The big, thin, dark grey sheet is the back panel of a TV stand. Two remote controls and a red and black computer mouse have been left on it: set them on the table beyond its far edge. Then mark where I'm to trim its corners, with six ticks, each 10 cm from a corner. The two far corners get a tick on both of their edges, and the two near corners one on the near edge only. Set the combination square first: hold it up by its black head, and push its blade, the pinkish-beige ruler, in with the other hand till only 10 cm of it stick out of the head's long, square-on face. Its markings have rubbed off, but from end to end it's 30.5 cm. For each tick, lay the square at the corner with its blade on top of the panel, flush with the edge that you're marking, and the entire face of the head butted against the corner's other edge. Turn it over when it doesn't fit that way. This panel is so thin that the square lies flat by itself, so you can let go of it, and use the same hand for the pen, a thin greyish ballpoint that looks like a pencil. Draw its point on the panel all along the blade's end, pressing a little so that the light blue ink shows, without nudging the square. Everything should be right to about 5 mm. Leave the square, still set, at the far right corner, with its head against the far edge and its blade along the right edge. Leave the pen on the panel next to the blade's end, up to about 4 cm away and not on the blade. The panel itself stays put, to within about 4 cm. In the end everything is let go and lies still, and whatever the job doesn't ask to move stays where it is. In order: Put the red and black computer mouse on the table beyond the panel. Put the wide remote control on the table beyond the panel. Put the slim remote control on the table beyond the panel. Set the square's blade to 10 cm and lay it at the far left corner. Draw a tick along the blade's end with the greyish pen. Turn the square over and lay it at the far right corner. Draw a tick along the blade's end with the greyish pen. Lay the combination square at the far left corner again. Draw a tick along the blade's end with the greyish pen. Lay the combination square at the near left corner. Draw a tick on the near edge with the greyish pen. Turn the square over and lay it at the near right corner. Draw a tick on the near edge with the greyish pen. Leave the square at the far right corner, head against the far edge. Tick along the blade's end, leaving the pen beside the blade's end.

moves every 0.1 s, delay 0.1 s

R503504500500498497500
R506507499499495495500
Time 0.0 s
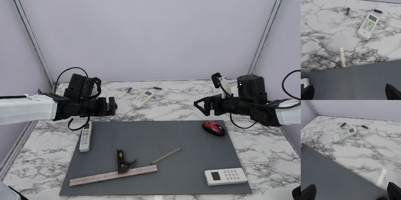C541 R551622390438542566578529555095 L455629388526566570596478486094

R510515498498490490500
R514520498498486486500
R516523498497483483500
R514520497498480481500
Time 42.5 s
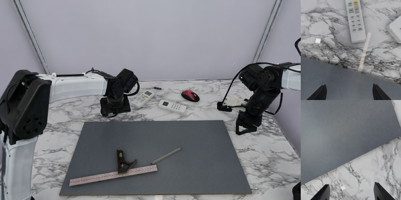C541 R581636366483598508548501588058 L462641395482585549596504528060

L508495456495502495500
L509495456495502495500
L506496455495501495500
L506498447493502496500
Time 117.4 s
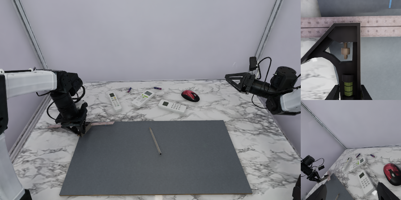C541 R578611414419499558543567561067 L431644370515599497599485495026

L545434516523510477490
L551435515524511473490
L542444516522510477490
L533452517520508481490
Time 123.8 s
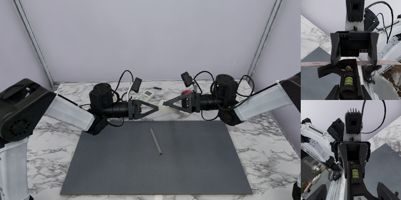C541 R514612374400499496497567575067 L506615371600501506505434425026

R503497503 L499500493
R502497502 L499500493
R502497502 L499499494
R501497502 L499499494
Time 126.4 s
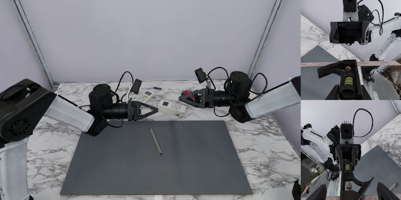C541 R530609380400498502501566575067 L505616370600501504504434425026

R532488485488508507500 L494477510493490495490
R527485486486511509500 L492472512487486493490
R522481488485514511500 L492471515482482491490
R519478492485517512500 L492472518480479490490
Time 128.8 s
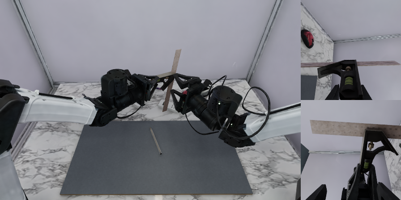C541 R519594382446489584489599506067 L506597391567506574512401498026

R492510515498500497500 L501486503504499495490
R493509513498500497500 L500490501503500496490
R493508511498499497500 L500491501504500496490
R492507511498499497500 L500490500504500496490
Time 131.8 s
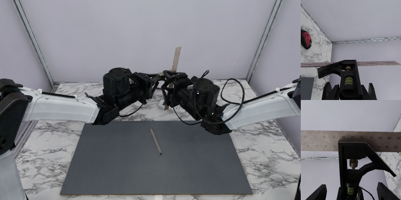C541 R512600395448495585491600500067 L507598392566506575511401499026

R496498505499499503500 L500486499504500496490
R496498506 L500486499504500496490
R497498506 L500486500504500496490
R498499504 L499486500504500496490
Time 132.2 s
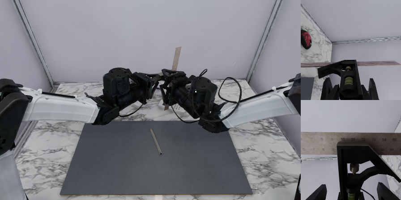C541 R511600396447494585489599500067 L507598392566506575511401499026

L499487500504500496490
L500487500504500496490
L500487499504500496490
L500487499504500496490
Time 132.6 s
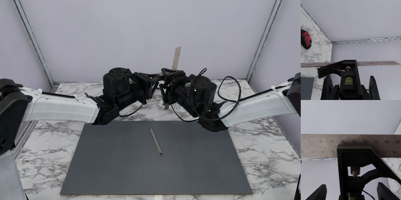C541 R510600397447494585489599500067 L507598392566506575511401499026

L500487500504500496490
L500487500504500496490
L499487500504500496490
L500487500504500496490
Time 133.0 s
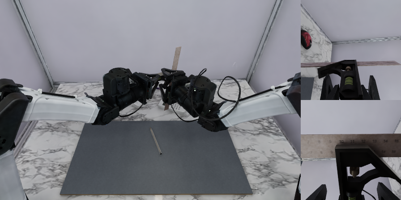C541 R510600397447494585488599499067 L507598392566506575511401499026

L500487500504500496490
L500487499504500496490
L500487500504500496490
L500487500504500496490
R500500500501501500460 L500487500504500496490
R500500500501501500460 L500487500504500496490
R500500500501501500460 L500487500504500496540
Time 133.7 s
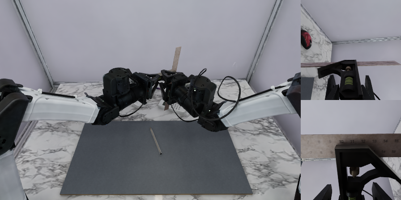C541 R510600397447495585488599499029 L507598392566506575511401499026

R500498500501500501471 L500487500504500496540
R500497499501500500472 L500487500504500496540
R501492499502501501472 L501498501502500499507
R502491499503501501472
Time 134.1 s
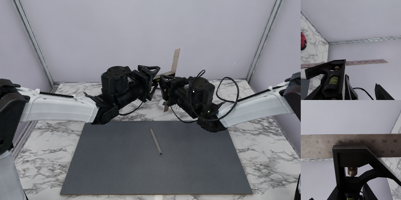C541 R510602397446496584488599497028 L506594392566502575508400496069

R502491499503501501490
R502491499
R501492499
R501492499 L493501492
R502492499 L485501483
R505490493 L475503473
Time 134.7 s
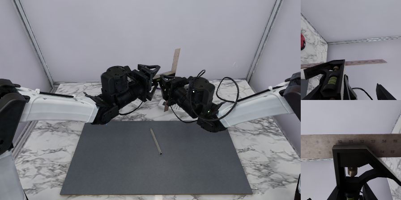C541 R510602397446496584488599498028 L506594392566501575507400495070

R509488487 L467504465
R514487485501501501490 L467507465500501502500
R524478484499501497490 L477514475502502509486
R527460482499499497490 L488540487499503520485
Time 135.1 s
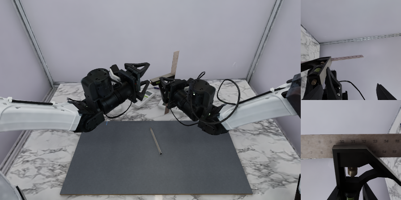C541 R510606394446501584494600495028 L496580382565486574498401484068

R521437485504498505490 L501584502489502529490
R515419489510498513490 L510611510480502532500
R509424495513498517490 L510613512477501530500
R504439497511498515490 L509612513476500528500
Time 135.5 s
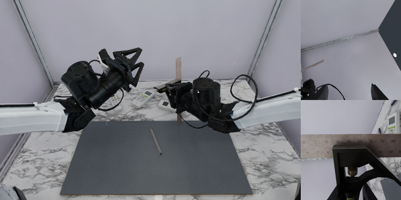C541 R516607390447514584506599488028 L493567377566473570495405468056

R503448498510498514490 L508612513475500527500
R502447498510498515490 L508612513475500527500
R502446498511498515490 L508607513475500526500
R502447498510499515490 L506589510478500522500
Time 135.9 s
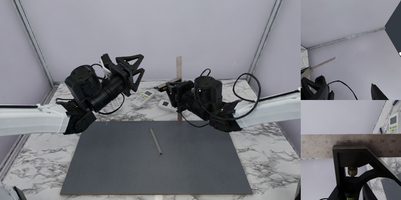C541 R516605390446514583506599488028 L494576378567481572502404473056

R504453497506496507490 L506567508486501524500
R506463496501492499490 L506548507494503526500
R506475495496489490490 L506539507500505530500
R506488494493488482490 L508533508503507531500
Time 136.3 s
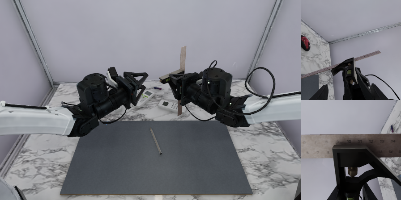C541 R518595389442509581502600491028 L496593381570500572520404481056

R504502492490486477490 L508527507506509531500
R502514491488485474490 L508527507506510531500
R501524489486484472490 L507529505506511531500
R502527488485484471490 L506530504506512531500
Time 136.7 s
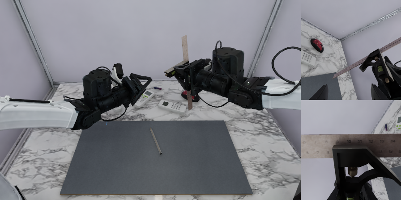C541 R522589388436526573522596485028 L498598384573513567543415469056

R505528488485484471490 L505530503506514530500
R506527489486484472490 L503530502506514530500
R506531490486484472490 L502530501507515529500
R506539491486484470490 L501530499507516528500
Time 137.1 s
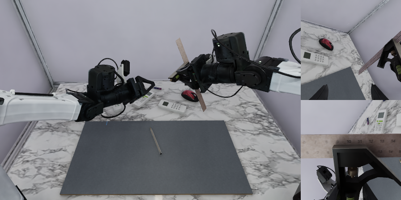C541 R526589384435546561544587481028 L499603386576524560557432454056

R505550492484484469490 L501530498507518527500
R506559491482484467490 L500529497506518526500
R508564489480485467490 L499528496506520525500
R511563488480485467490 L498529494506520524500
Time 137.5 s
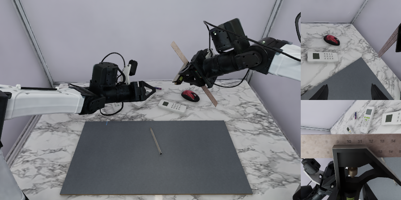C541 R528593383441565549566573481028 L499609388579534551561451438056

R513562486480485467490 L497529493506522523500
R515561485480485467490 L495530491506522522500
R516562484480485467490 L495529490506524521500
R518565481479485466490 L494528488506524520500
